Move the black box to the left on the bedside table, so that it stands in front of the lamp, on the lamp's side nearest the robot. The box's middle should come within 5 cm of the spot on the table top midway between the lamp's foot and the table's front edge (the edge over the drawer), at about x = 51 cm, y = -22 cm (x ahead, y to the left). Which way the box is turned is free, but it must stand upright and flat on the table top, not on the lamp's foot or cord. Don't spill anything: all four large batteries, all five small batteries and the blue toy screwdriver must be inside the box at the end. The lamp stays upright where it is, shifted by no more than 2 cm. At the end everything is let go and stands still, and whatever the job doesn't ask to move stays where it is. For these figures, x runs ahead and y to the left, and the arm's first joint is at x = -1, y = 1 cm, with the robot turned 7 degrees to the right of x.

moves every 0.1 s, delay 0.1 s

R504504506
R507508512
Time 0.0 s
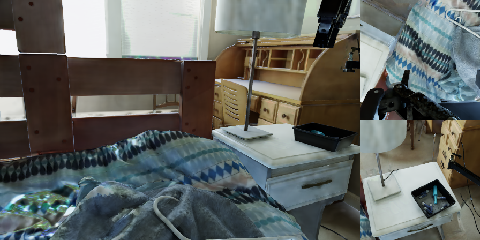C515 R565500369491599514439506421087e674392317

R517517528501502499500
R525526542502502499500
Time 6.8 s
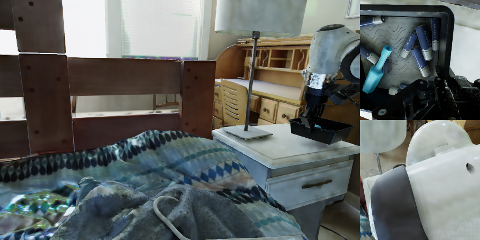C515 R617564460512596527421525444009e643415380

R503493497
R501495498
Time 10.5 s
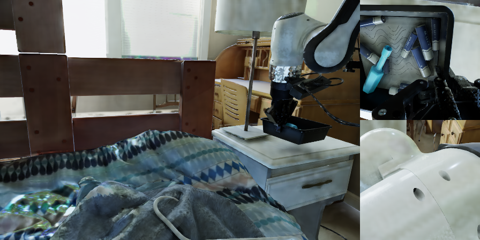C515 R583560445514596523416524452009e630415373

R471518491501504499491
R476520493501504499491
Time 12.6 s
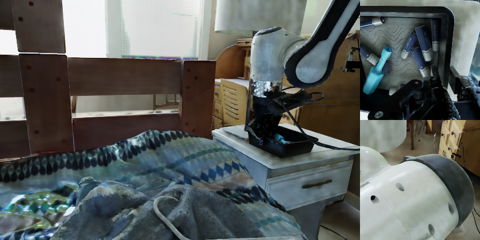C515 R571570441516596523414525456023e621423374

R499493500500499500520
R497487499500499500510
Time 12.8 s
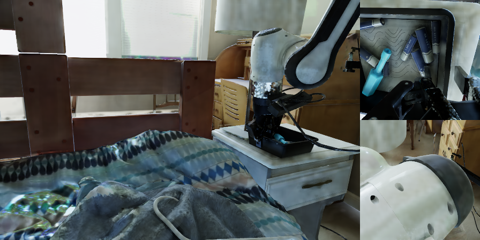C515 R571571441516596523414525456042e621423375

R497473494
R498458488
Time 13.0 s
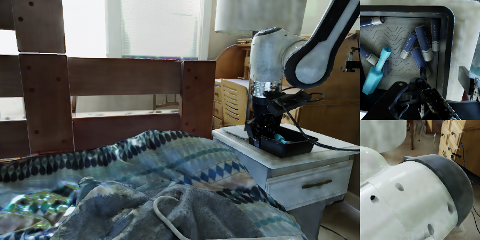C515 R570570441516596523414525456048e621423374

R502443478
R508432469
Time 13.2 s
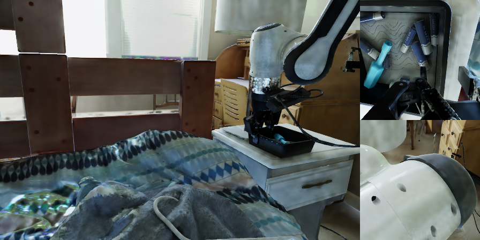C515 R569566442515596524414525456048e622421373

R513439466498500499540
R516450466497500499540
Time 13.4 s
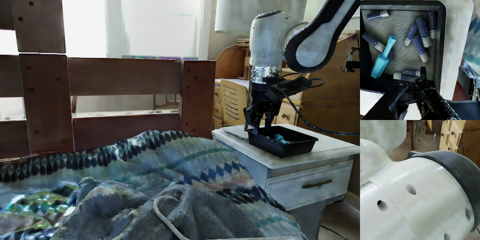C515 R568558440515595526414526457049e625416370

R516468471496500499538
R514483477496500499528
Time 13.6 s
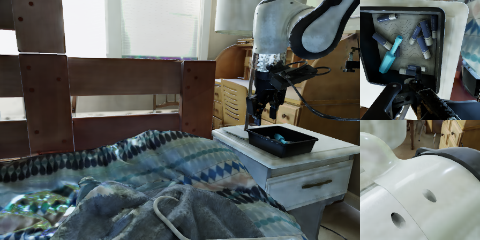C515 R569551437516595526414526457064e628411366

R511492482496499500519
R508496484496499500509
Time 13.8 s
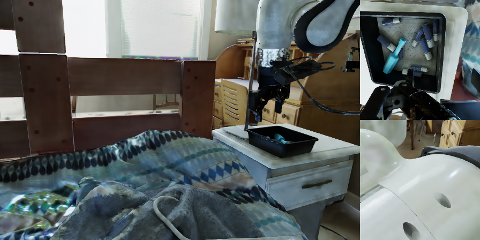C515 R570548436516595526414526457083e630409364

R506496486496499500500
R505495487497500500500
